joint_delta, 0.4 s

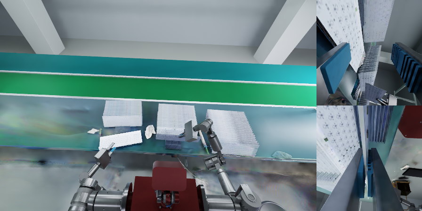R joints 159 -92 61 65 54 -103 -47, 483 -152 185, 12 49 -86, -99 3 -12, 3. L joints -80 -105 42 -118 -74 75 -21, 406 398 106, 91 -37 -19, 23 6 97, 49. Camera -73 44 1178, 66 0 -75, 3 -100 3

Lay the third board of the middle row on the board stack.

R496492517516484483503497 L500500500500500500500501
